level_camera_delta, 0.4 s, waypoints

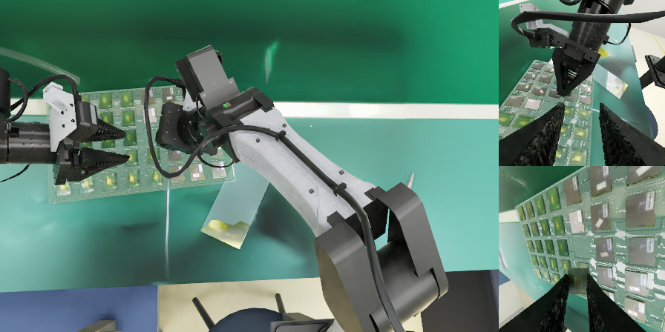R -66 658 225, -55 83 11, 83 55 -1, 23. L -129 590 185, 89 43 14, 24 -19 -95, 43. Camera 712, 12 96 26, 99 -12 0

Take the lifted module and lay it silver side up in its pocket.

R502450498495504542494 L530469508509494477501
